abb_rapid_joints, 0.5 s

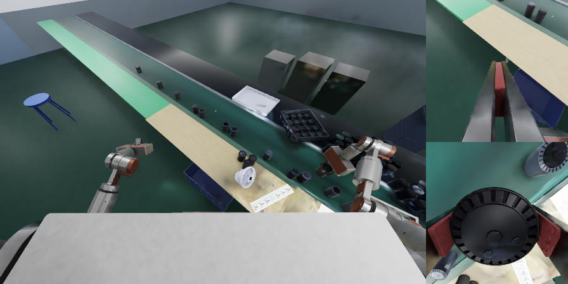R joints 123 -61 -62 -51 4 90 47, 444 -731 177, 1 -6 -100, -100 -8 -1, 61. L joints -84 -88 105 -114 12 62 -18, 556 421 294, 74 1 -68, 3 -100 2, 0. Torso joints 272. Base. Camera 62 2 1005, 59 0 -81, 0 -100 0
T_ROB_R: MoveAbsJ [122.8,-60.5,-62.1,-50.8,4.0,90.5,46.6], vmax, fine, tool0;
T_ROB_R: g_MoveTo 60.9;
T_ROB_L: MoveAbsJ [-84.0,-88.3,104.6,-114.2,12.5,62.2,-18.2], vmax, fine, tool0;
T_ROB_L: g_MoveTo 0.0;
Set_torso [272.0];
Set_base [0.0,0.0,0.0];

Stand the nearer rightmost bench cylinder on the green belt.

T_ROB_R: MoveAbsJ [123.5,-58.8,-60.6,-29.9,3.5,71.7,44.0], vmax, fine, tool0;
T_ROB_R: g_MoveTo 20.0;
